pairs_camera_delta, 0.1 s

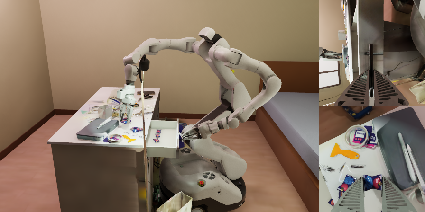R -231 95 1858, -15 98 12, -83 -20 52, 50. L 162 206 1868, -93 33 19, 37 88 29, 9. Camera 896, 0 -94 -34

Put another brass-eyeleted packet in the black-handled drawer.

R: position x=+36 y=+6 z=-12 rotation rx=+0.9 ry=+1.7 rz=-0.6 grip=-2 | L: position x=+0 y=+0 z=+0 rotation rx=+0.1 ry=+0.1 rz=+0.0 grip=-4
